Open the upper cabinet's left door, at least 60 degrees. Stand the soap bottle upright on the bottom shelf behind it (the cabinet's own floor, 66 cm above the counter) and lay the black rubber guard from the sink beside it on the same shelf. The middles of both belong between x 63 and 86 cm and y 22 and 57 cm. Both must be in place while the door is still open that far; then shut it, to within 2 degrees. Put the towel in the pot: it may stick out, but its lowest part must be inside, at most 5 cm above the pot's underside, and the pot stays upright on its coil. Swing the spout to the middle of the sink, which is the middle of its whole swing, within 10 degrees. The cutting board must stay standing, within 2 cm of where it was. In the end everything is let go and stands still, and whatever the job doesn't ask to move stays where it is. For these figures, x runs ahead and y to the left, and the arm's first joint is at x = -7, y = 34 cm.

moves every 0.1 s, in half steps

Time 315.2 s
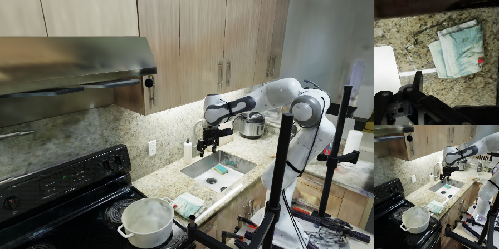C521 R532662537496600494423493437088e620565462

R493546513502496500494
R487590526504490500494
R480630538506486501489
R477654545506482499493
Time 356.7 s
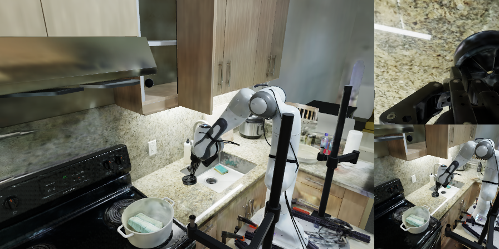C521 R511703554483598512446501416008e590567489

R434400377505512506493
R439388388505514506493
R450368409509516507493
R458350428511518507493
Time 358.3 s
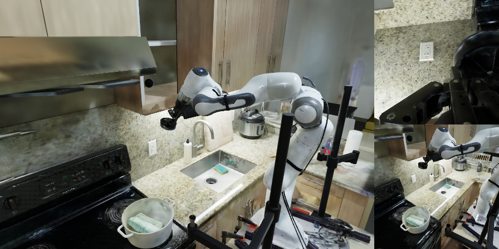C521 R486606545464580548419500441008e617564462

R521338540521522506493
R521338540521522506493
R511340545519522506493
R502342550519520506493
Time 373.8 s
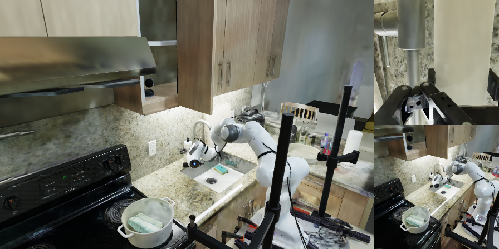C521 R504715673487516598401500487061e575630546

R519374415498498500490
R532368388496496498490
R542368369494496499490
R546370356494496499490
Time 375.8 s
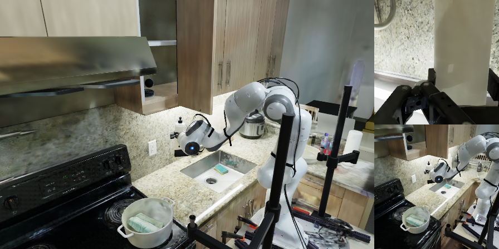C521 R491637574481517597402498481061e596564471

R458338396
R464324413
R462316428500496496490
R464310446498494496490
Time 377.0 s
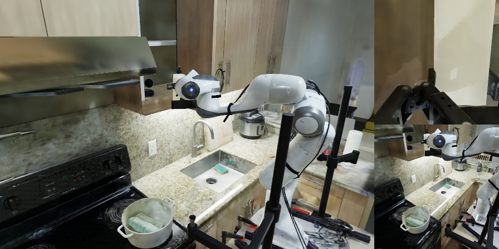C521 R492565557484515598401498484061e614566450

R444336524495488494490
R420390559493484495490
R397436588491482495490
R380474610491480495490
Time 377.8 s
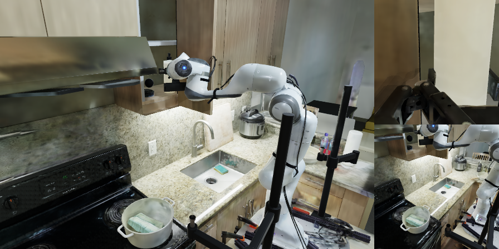C521 R478549577476518595403499476061e601564470

R387476607502478498490
R398480594502482498490
R406484581502484500490
R415488570502486500490
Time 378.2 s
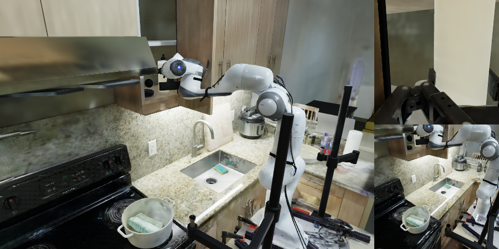C521 R468551591472519594404500472061e592566483

R421494563502488500490
R433496548502488500490
R441496533502488500490
R452498518502490500490
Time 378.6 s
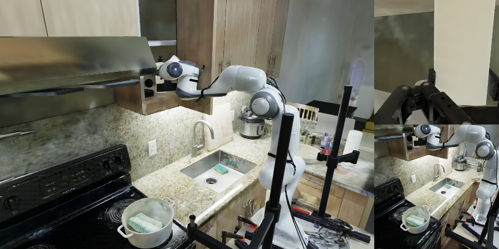C521 R464554598471519594404500471061e588568488

R459496509502490502490
R460496504500490502490
R462496504500490502490
R462496506500490502490
R462496506500490502490
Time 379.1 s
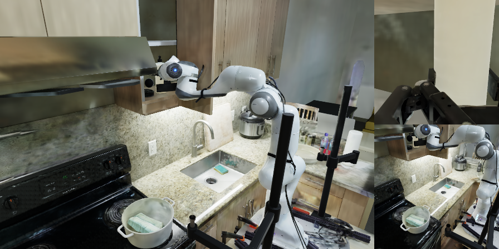C521 R463554598471518594405501470061e587568489

R464496506500490504520
R464496506498492504520
R468496506498492504520
R477496507498496502512
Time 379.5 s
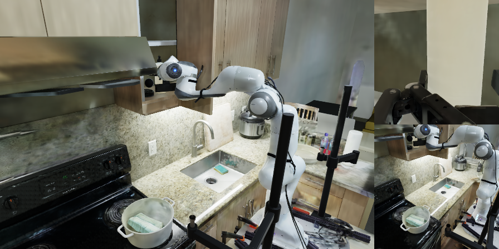C521 R461554598468517593405500468078e586568490

R485496508
R492498505
hold
hold
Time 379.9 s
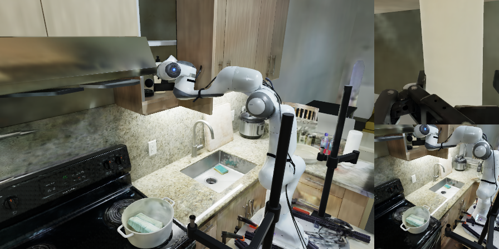C521 R458554599467518593406498467081e585569492

R504500498
R506500497
R506500497
R506500497
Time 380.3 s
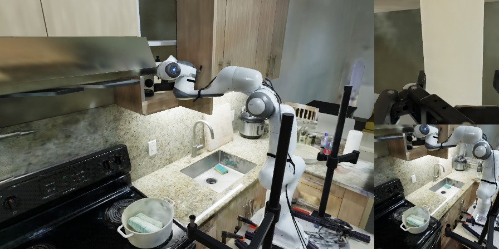C521 R458554599467518593406500466081e584569492

R506502497
R506502497
R506502497
R506502497
R506502497
R506502497
R506502497
R506500497
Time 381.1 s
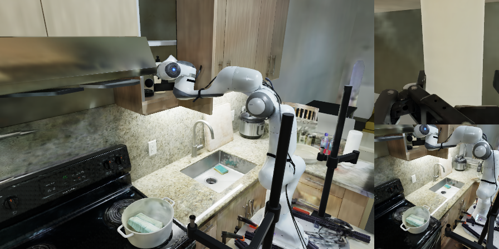C521 R458554599467518593406500467081e584569492

R506500497
R504500498
R504502498
R502504498
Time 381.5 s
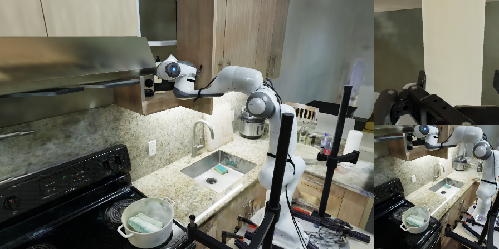C521 R459553599467517593406500467081e585569492

R502504500
hold
hold
hold
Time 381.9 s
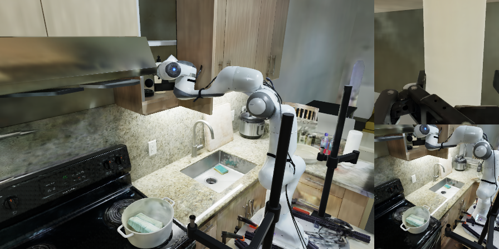C521 R459554599468518593406500467081e585569492

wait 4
R498500498500498500507
R498500498500498500507
R498500500500498500505
hold
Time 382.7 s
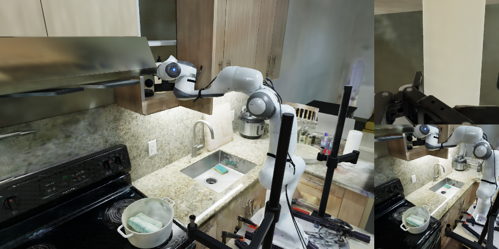C521 R459554599468518593406500467088e585569492

R498496500
R498496500
R498496500
hold
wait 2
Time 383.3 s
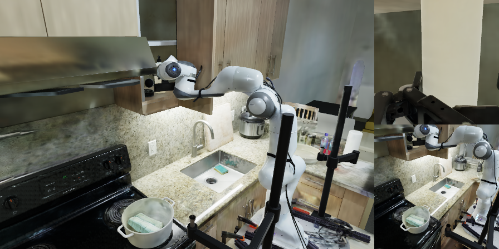C521 R459554598467518593406500466088e585569491

R516496466
R530496428
R545494396
R556494375
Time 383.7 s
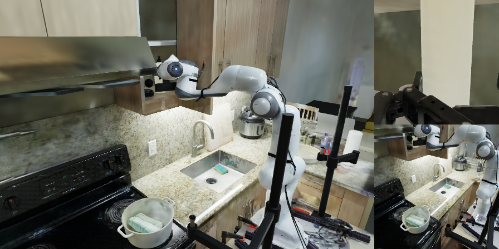C521 R460553590465518592406501465088e589567486

R579488364490504497488
R599484364477506495488
R622474366466506488474
R634466368460506482484
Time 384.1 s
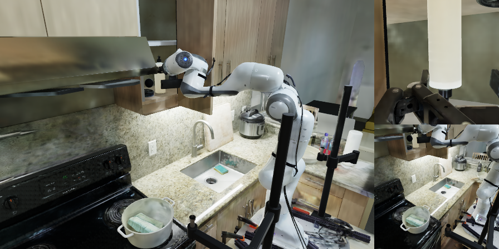C521 R471548570465530589407498464069e600564471

R638464368461498478472
R632468364463490478482
R621476364468480480480
R615482362471474479490
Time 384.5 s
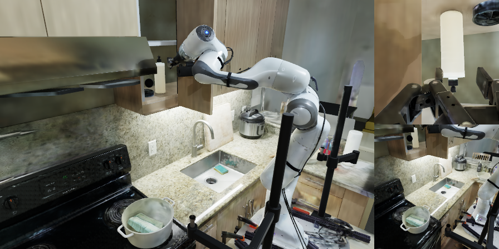C521 R490540550462548579409499458041e614565459

R611486361473468479481
R609486359476466481490
R616484366476462481481
R623482375478458482490
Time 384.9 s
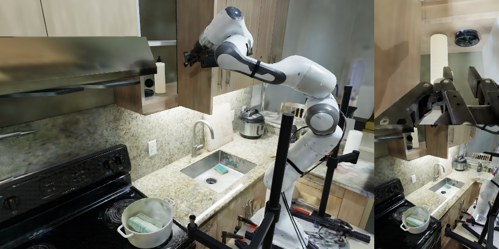C521 R506535528453560565419500441021e629568454

R641480412482450486483e607534500
R655478444487444489492e612540514
R661482498493444495489
R659490536500444500500
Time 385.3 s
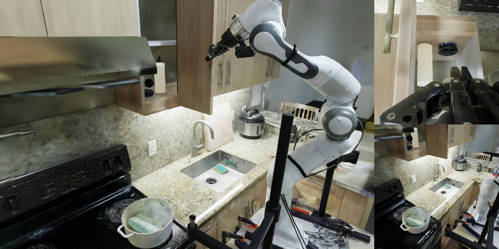C521 R529527521438563548438499422006e645574456

R641500571503442506495
R623508589505440508500
R572512601505438511500
R524512606506436517500
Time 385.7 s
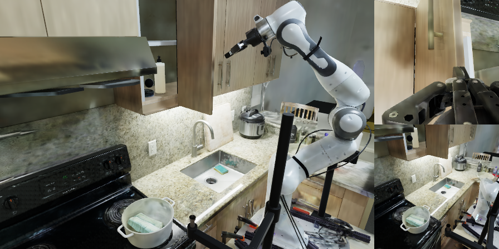C521 R549526534425558532460498408002e659581464

R449512604506438521500
R393512605507440523500
R358512562506452517499
R343508522506464513499
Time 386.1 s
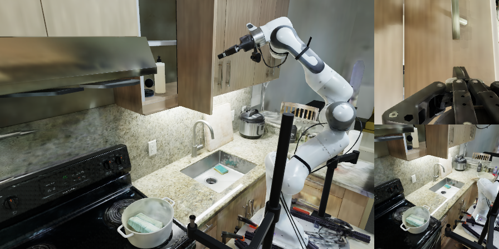C521 R542528551411545508490498401002e662583485

R352500470505480506499
R364496439504492502499
R371498428
R500500500500500500499
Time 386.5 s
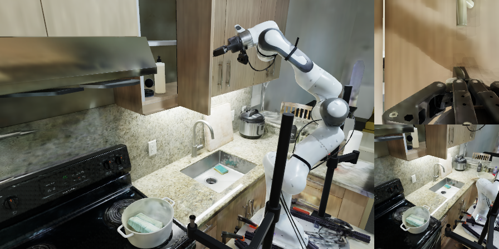C521 R526528548408540501499499400002e658581491

R500500500
R524502519
R519502512
R506504501
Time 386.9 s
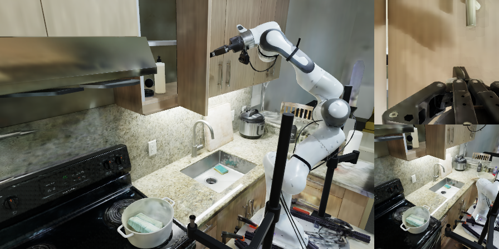C521 R529527550407537501498499400002e659582491

R496508496501498494499
R489512495501498492499
R487512495501498492499
R487510495501498492499
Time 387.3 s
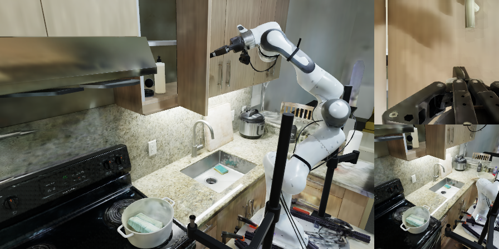C521 R529527549408538501499499400002e659582491

R490506497
R492500501
R498496502
R500492502
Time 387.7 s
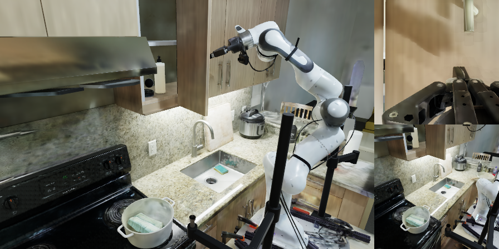C521 R527528549409540500499499400002e658582491

R502494504
R502496504
hold
hold
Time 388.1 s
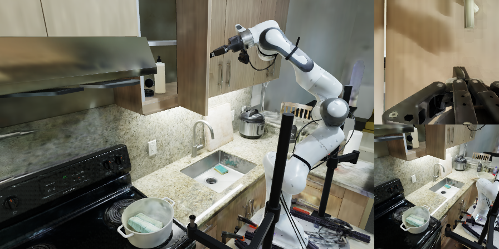C521 R528527549409540501499499400002e658581491

hold
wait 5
R489502491500500498499
R478504482499500494499
R469506477501500492499
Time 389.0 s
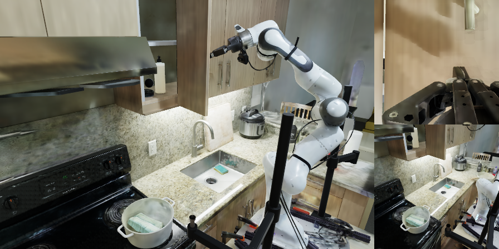C521 R527528549409541500499499400002e657581492

R465504472501502492499
R465500472
R469496473
R463494474
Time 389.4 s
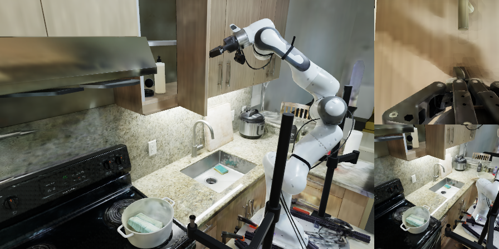C521 R522529545410545500501501400002e654579491

R456494469496506502499
R438494465496506504499
R421494461497506506499
R401496459497506508499
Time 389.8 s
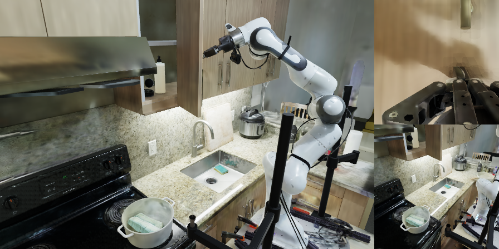C521 R514529541411545501500501400002e651577491

R385498459497506508499
R371498466497508508499
R362498473497510508499
R358498486495516509499
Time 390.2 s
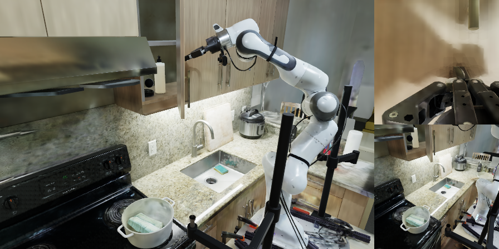C521 R497529536410543504497502400002e643572490

R357496498495520509499
R366494511495522509499
R374492522495522509499
R387490531495520509499
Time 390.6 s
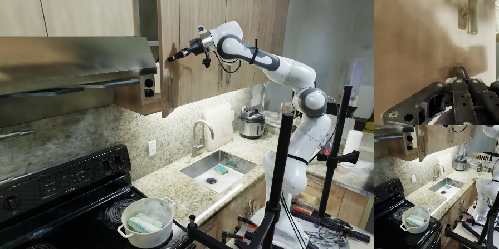C521 R479530536409541511489502401002e630567488

R398488538495520509499
R414486544495518509499
R429486544495518509499
R436486543497516508499
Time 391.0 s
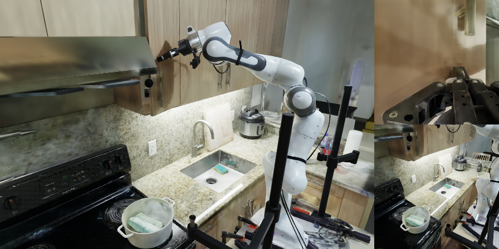C521 R467530540410540517482503402002e619565486

R442486543497516508499
R456488537495512509499
R466488534495510509499
R475488531495508509499
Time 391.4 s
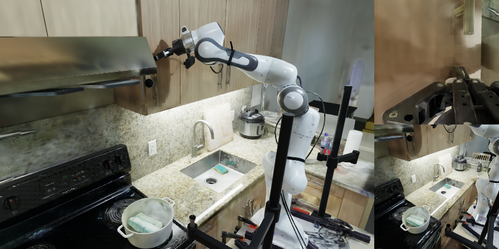C521 R461530543411539521478503402002e612564486

R483488528495506509499
R485490526495506509499
R485490526495506509499
R485492524497506506499
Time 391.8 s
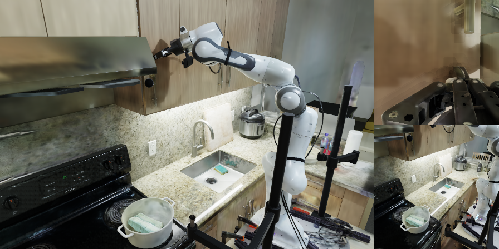C521 R459529545411539522477502403002e609564485

R485492526497506506499
R485492526497506506499
R483492526497504506499
R486492522497504506499
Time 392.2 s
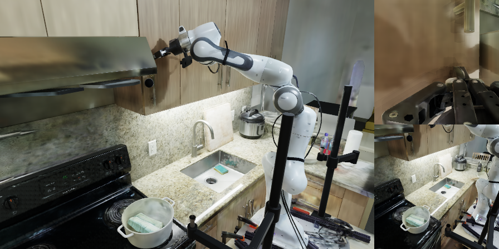C521 R458529546411539523476502403002e607564485

R488494521497504506499
R490496521499504506499
R490496521499504506499
R490496521499504506499
R490496521499504506499
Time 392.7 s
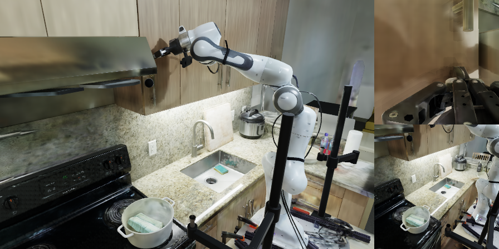C521 R458529546410539522476501403002e607564485

R490496521499504506499
R490496521501504506499
R490496521500504504499
R490496521500504504499
